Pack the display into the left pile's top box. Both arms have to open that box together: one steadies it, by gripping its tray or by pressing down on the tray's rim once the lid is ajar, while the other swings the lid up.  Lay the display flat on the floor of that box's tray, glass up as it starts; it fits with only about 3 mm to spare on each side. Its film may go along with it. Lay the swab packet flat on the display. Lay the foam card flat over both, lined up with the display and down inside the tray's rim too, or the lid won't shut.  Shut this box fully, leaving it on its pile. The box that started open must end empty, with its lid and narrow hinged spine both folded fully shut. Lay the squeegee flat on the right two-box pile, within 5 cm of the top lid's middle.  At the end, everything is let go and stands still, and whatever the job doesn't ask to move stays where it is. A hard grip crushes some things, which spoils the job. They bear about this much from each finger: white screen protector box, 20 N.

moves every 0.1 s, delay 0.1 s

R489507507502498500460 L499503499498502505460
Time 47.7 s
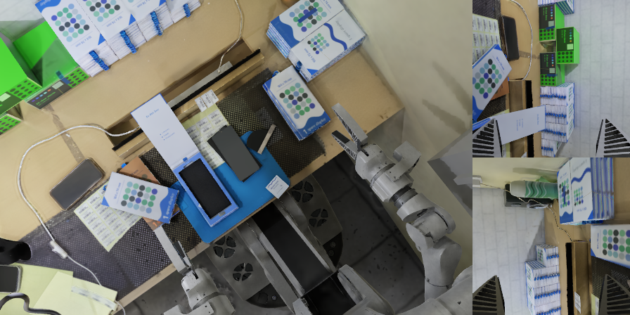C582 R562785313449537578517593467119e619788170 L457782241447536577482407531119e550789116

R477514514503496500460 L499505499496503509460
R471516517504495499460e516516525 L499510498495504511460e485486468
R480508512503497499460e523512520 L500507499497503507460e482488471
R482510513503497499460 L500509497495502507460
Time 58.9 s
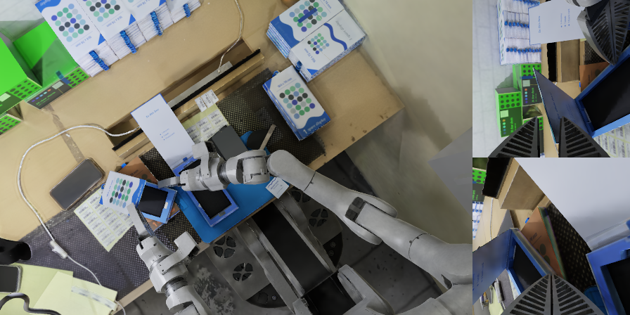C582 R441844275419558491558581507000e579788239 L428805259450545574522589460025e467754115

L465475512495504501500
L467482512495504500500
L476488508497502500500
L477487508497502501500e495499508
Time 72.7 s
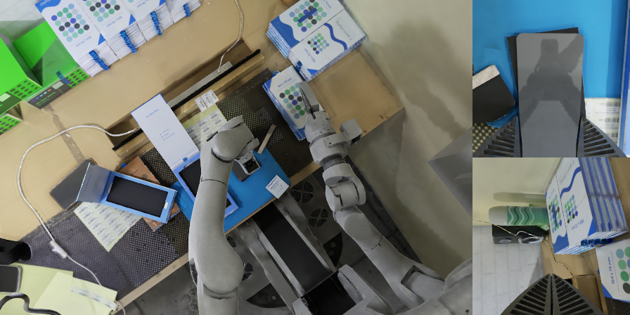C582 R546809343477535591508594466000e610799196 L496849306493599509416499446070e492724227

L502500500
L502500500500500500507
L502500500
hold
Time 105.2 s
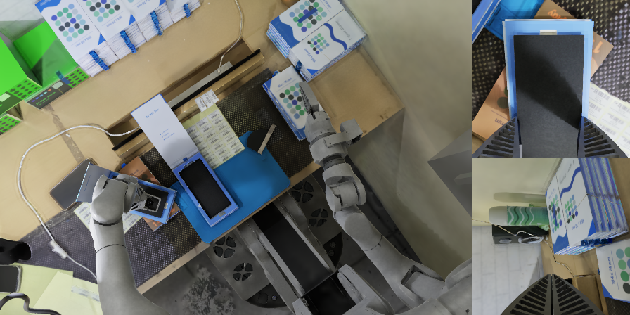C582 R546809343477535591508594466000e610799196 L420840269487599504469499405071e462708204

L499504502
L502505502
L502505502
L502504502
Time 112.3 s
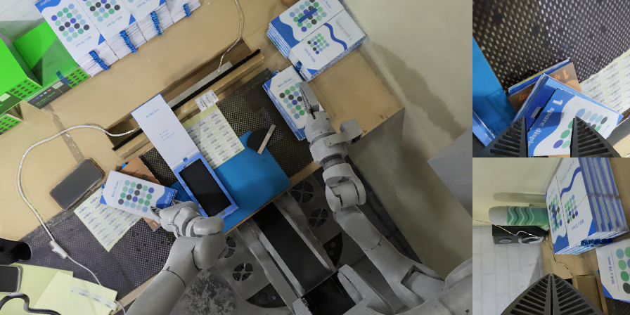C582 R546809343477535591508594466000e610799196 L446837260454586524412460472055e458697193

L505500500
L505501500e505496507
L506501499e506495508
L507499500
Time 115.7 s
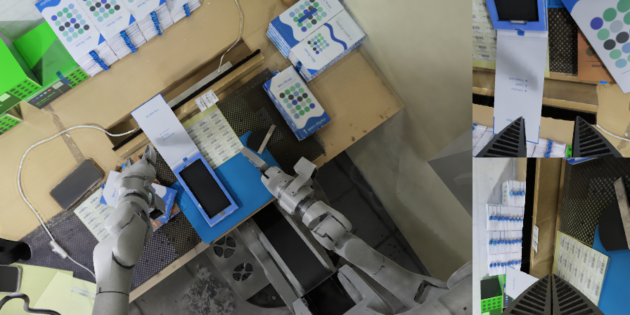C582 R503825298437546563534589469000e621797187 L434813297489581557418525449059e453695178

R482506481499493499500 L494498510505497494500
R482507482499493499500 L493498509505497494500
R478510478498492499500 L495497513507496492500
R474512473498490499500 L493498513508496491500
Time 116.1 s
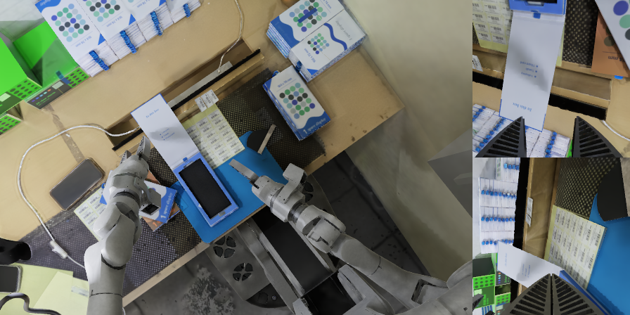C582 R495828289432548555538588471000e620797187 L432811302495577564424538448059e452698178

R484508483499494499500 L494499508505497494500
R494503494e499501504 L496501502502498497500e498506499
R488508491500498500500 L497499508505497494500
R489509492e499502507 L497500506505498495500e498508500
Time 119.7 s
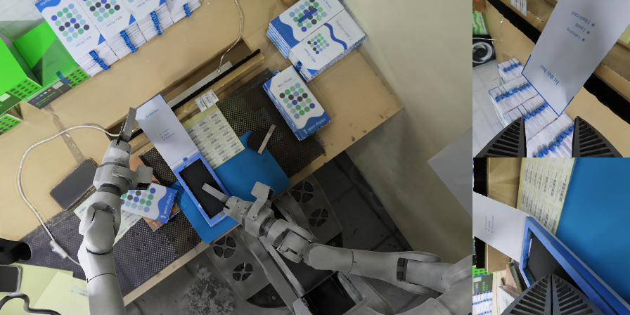C582 R475849274427550547543587474000e617802203 L425815322506552585454577456059e453719190

hold
hold
R500502499
hold
hold
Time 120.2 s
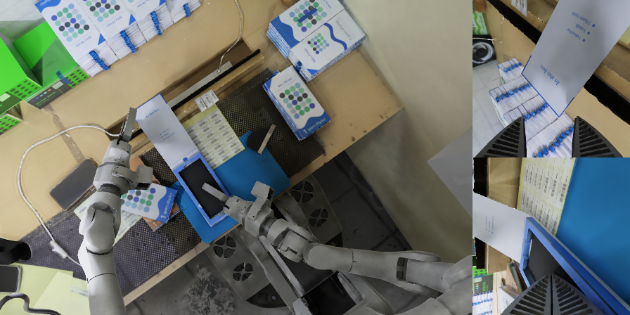C582 R475849275427550547542587474000e617802204 L425815322506552585454577456059e453720191

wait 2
L501503504502500500500
L501508508504500500500
L501512509505500500500
L501513509505500500500
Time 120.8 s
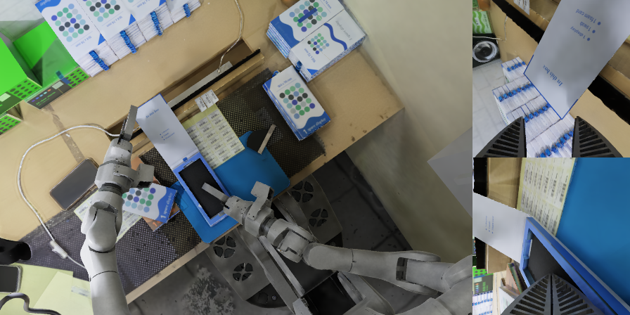C582 R475849275427550547542587474000e617802204 L426816325507548587454579460059e454723192

L501513508504500501500
L501512508503500501500
L502509509
L503508510
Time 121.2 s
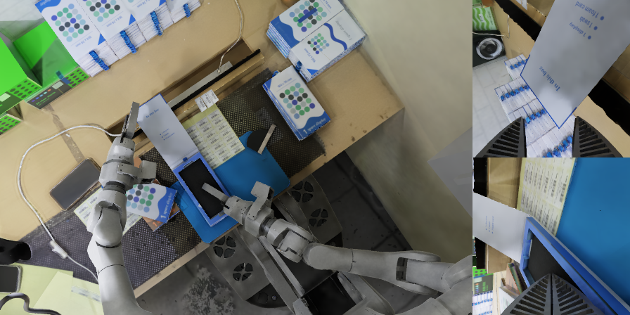C582 R475849275427550547542587474000e617802204 L426820328506543590454582464059e457729197

L505506510
L504506510
L503503506
L502500502
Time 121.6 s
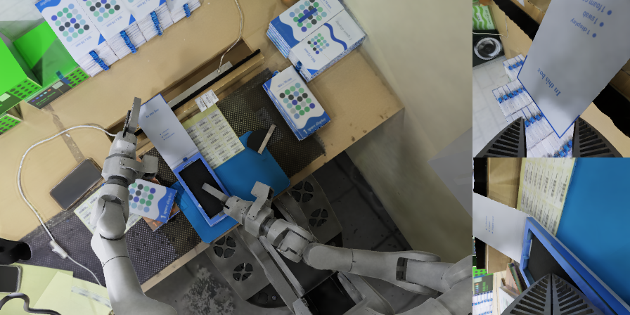C582 R475849275427550547542587474000e617802204 L427822332506543590454581464059e460732201

L508491500502504507521
L515483499503508514521
L516477495504511516521
L515474492505512516512
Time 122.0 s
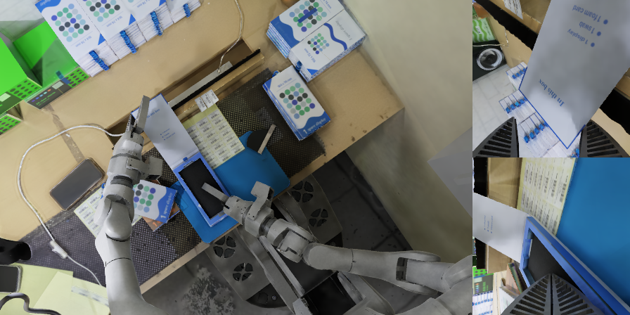C582 R475849275427550547542587474000e617802204 L432819332509542590442576470081e457728198

L514475488505512515506
L514476486505512514500
L514478485505512515500
L514479484504512516500
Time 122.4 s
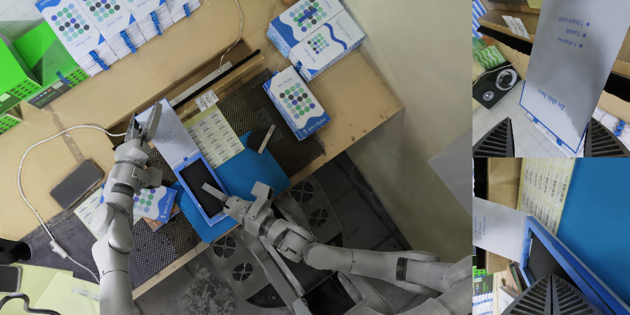C582 R475849275427550547542587474000e617802204 L439811326517539590423563487089e453721191

L513481484503511516500
L512483484502510517500
L511485484501509518500
L511484484501508518500
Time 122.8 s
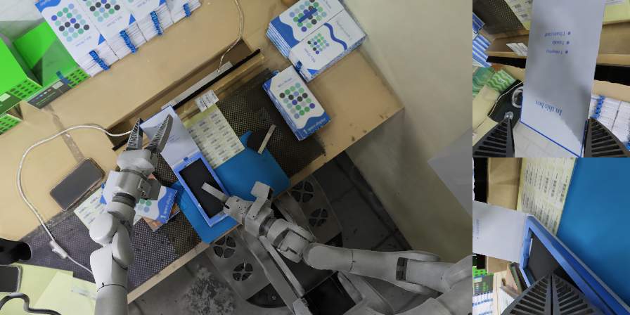C582 R475849275427550547542587474000e617802204 L446807318522542588410543502089e451714184

L511484484499506518500
L512485483496504518500
L513484483495503518500e500472474
L514485482494503519500e501473475
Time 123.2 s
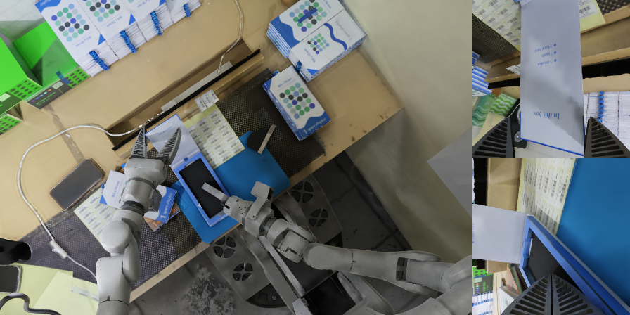C582 R475849275427550547542587474000e617802204 L451805310517551584402519508089e450704176

L514487477493503517495
L516486473493503516495
R508488502 L515485473494503513491
R515475505 L514485474494502510491
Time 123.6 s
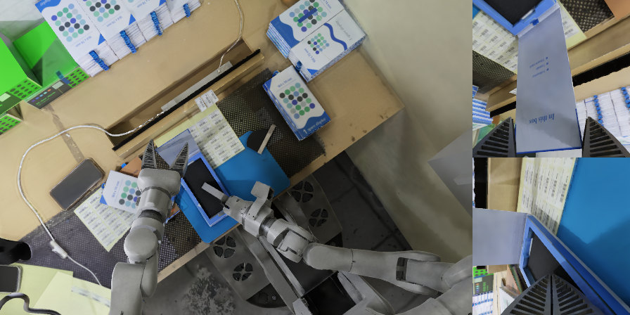C582 R475848275427550547543587474000e618802204 L457802299507563577401497511083e451693167

R518467508 L511487474494502509491
R511479505 L507490485496501506494
R514481508501501501500 L507493485496501506491
R522477511 L511496476494501508491
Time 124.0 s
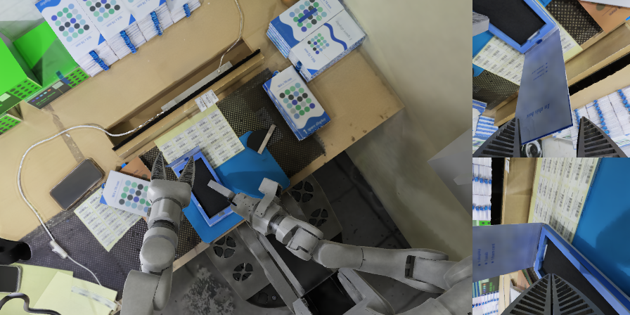C582 R481839277427550547542587473000e623802205 L461799290502570572402488514069e453687161

R524475512501502500500 L513496473494502508500
R527481512502506501500e513497487 L513503478495502506500e502496492
R531485517503510502500e512495478 L513512480495501505500
R532489516502511502500 L515519479495500505500
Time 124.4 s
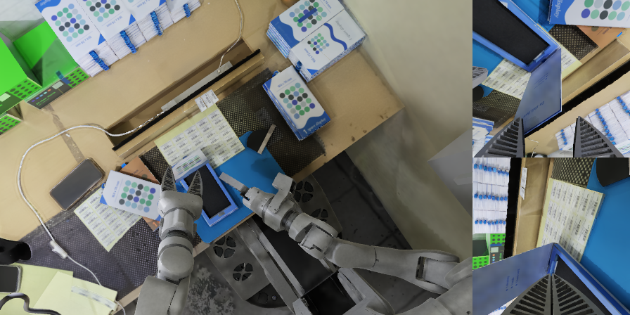C582 R491831282430549552540587473000e628801203 L466800281496575566404480518062e455683158

R532488517503511502500 L516521479495500505500
R533488518503511503500 L517523478495501504500
R534489519503511503500 L516523479495501504500
R523493513502507501500 L510515486496501502500
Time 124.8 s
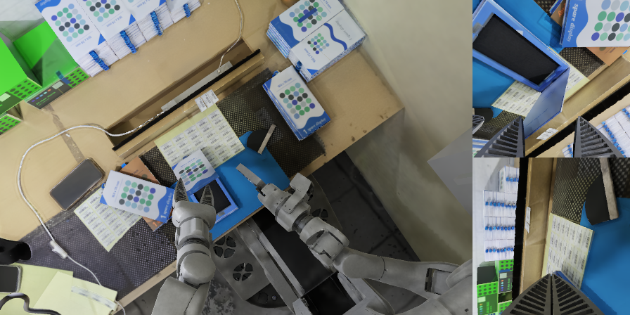C582 R503827288437545563533589470000e632799196 L472808273491579561405475519062e455683161

R522493512502507501500 L509516488498501502500
R529490517503509502500 L509521486499502503500e493516502
R534489519503511503500 L512526484499503502500e491520502
R523492512502507502500e502494485 L508518489
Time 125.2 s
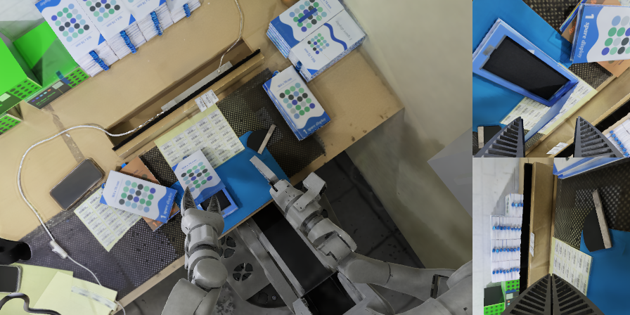C582 R513825294444541571528591470000e635797192 L475815267490580559407472522062e454686164

R522492512502507501500e501494485 L507517489499501501500
R528490516503509501500 L508521488500502503500
R521492512502506502500e504498497 L507516490e496513504
R522492512502507502500 L508516490499501501500
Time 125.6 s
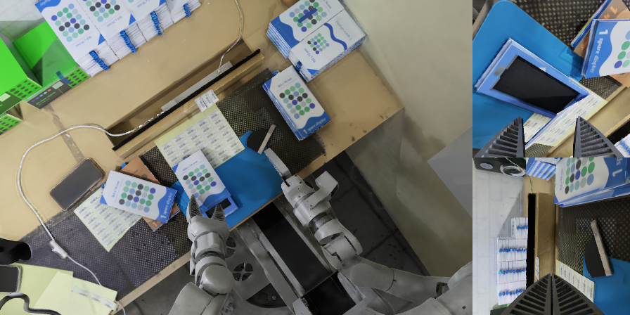C582 R523822298451539578524592469000e636795187 L478823262489581558408470525062e452691165

R517493510502505501500 L504510494
R508495505e504501504 L504505497e498507500
R516492510502505501500 L503508497502501501500
R527489516503509502500 L504515493503502501500
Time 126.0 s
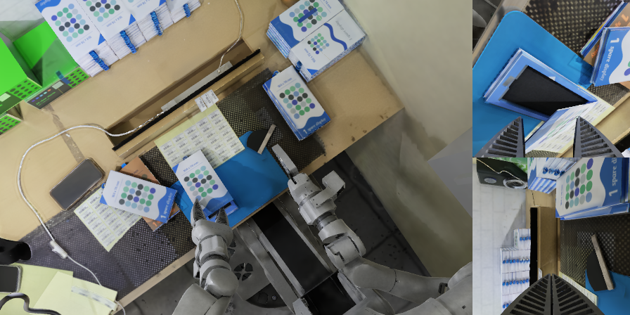C582 R528821301455537581521593469000e637795187 L480827260489581557408469526062e451695166

R521491512503507501500e503500501 L505511493e496514495
R522492512502507501500 L504510494502501500500
R516493510502505501500 L502507497
R521492513503507501500 L504511494502501500500
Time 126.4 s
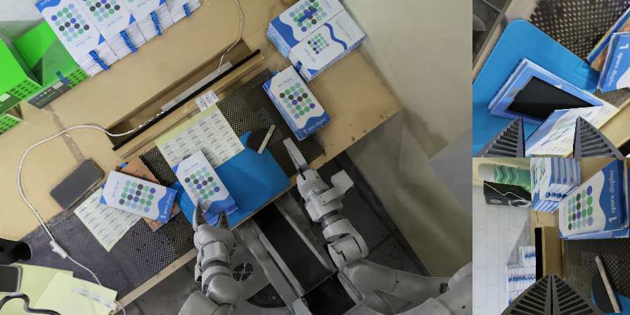C582 R537819305462534586516594470000e638795187 L481832257490580559409468527062e449701164

R529489516503509502500 L505512494503501501500
R535489519503511502500 L506516491503501501500e495526487
R523491512503507501500 L505510494e496522485
R522492512503507501500 L504509490
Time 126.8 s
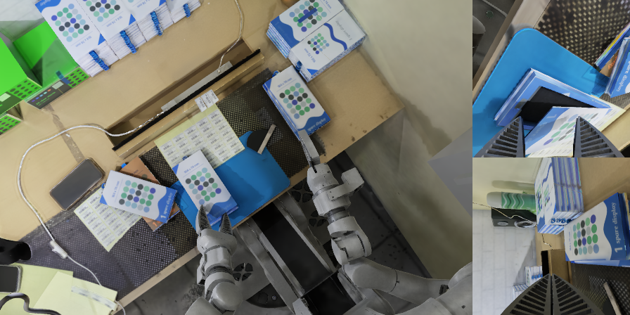C582 R547816311471531591511595471000e637794185 L483837255490577562410466528062e448707163

R530491516503509502500 L506505492
R535489518503511502500 L506505492501501500500
R523493511502507501500 L504502495e499509490
R522492512503507501500 L505499496e499508488
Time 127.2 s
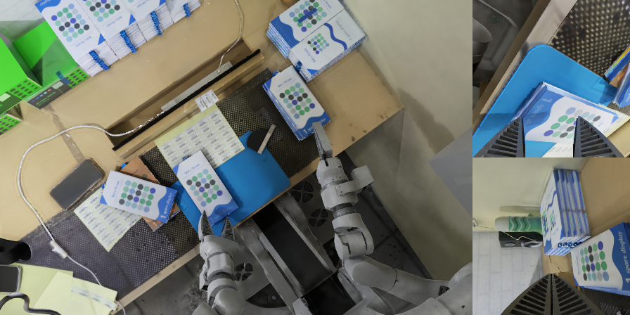C582 R557813316481528594506596473000e636794184 L484840251490578562410466528062e447711160

R530490516503509502500 L506500493
R535489518503511502500 L507500492
R522491511502507501500 L503499495
R521490512503507501500 L501498499
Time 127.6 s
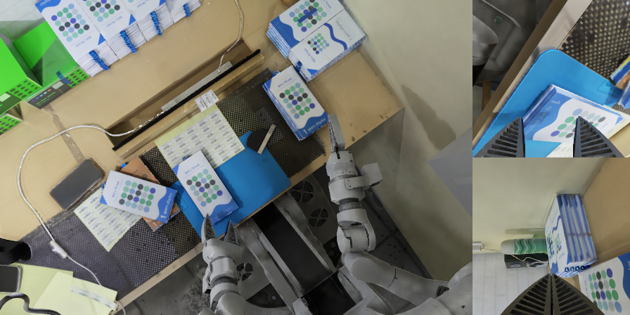C582 R567811321491525596501597475000e634795184 L486840249491578562410467528062e447713156

R529489516504509502500 L499498501
R532488517504510502500 L499497502
R522492512502507501500e486499493 L499497502
R518492510502506501500e485498492 L499498502
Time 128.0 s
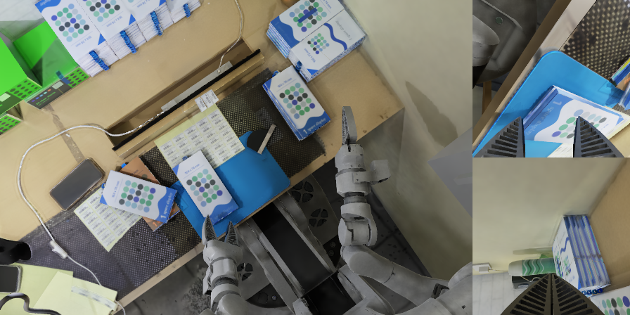C582 R578808326502521598497598479000e631795185 L487840248491578562410467528062e447713156

R516493508502505501500
R516493508502505501500 Le500504496
R515494508502505501500 Le500504496
R512494507502504501500e489499496 L502501498
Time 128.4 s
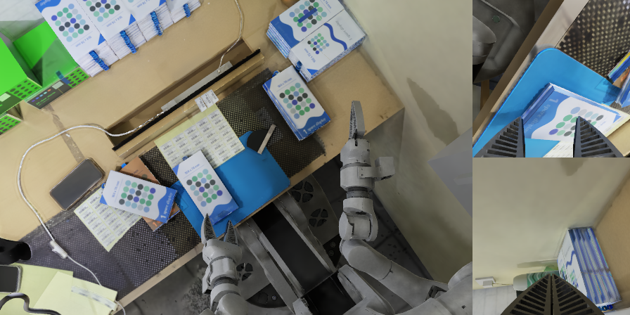C582 R583807329508520598495598481000e627795183 L486839249490577563410466528062e447713155

R510495505501503501500e490498494 L502501499
R507497503501502500500
R507496503
R507496503501502500500
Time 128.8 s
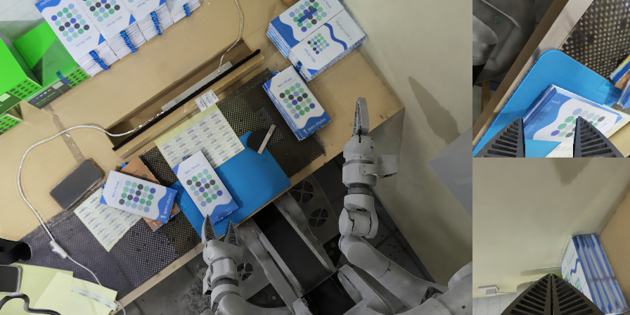C582 R586806331511519598493598482000e624795183 L486840248491577563410466528062e447714155

R507497503e493499496
R507496503501502501500
R505497502
R505497502
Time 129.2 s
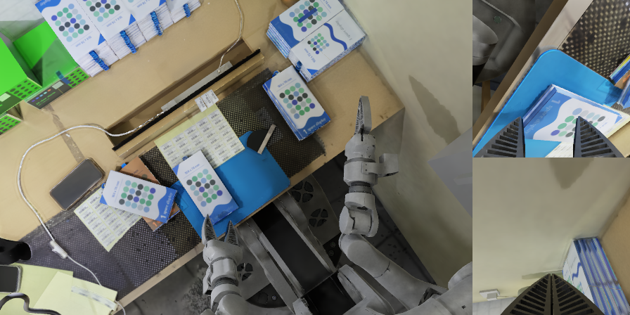C582 R588805332513518597492598483000e622795182 L486840249491577563410466528062e447714155

R504496501
R502496501
R502496501
R502496501
R502497501
R502497500
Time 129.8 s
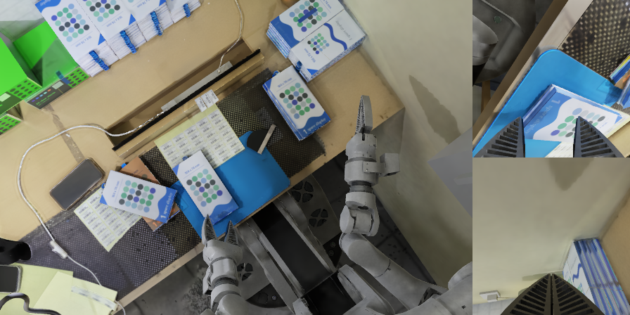C582 R589805332513518597492598483000e622795182 L486840249491577563410466528062e447714155

R501498500
hold
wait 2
L503487507499501498500
L505474513497502496500
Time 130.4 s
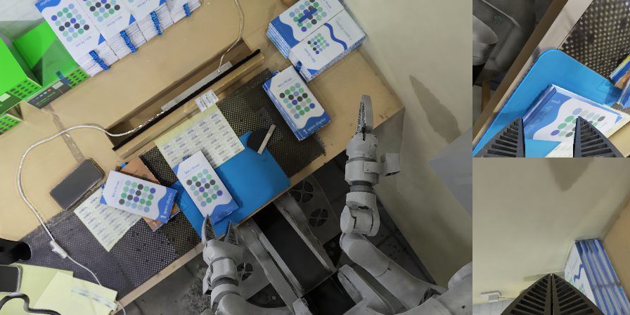C582 R589805332513518597492598483000e622795182 L487839249492578562410467529062e447713155

L507475525497503496508
L509483532497503497508
L509494524497503497505
L512499523497503497500
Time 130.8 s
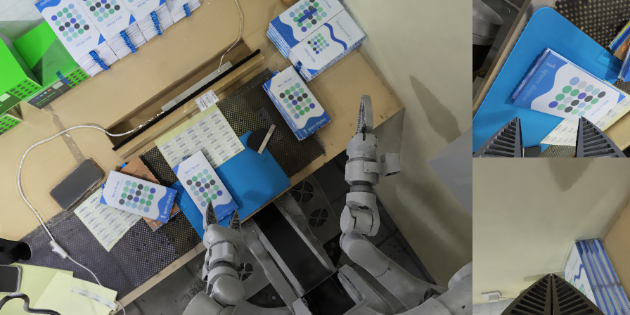C582 R589804332513518598492598483000e622795182 L490831258498580559410473533069e448704162

L513499529496502496500
L514500530496502496500
L514502530496502497500
L515503531496503497500
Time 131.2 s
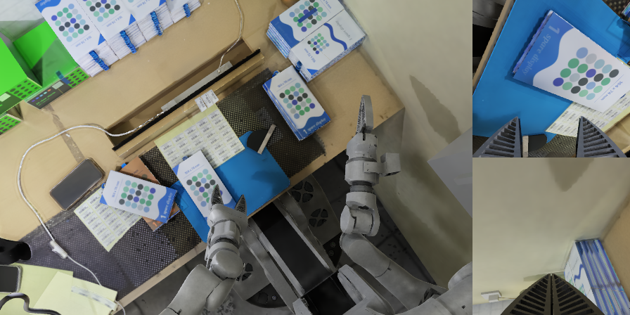C582 R589804332513518598492598483000e622795182 L496829270504583555409480537069e451700175

L515503530497503496500e510500530
L515504529497502496500e510503529
L515508528496502497500
L515507526496502497500
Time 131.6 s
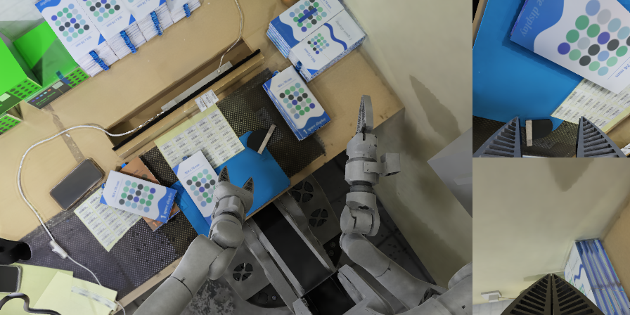C582 R589804332513518598492598483000e622795182 L502830283511585552410486542069e455699188

L516508526497502497500
L517509529497502497500
L517509527496502497500
L517509527496502497500
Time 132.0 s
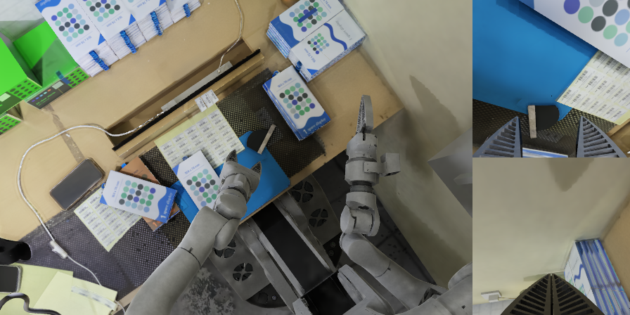C582 R589804332513518598492598483000e622795182 L508832295516586548411492545069e461701200

L516510526497502497500
L514509523498501497500
L510507515
L507510508498500499500
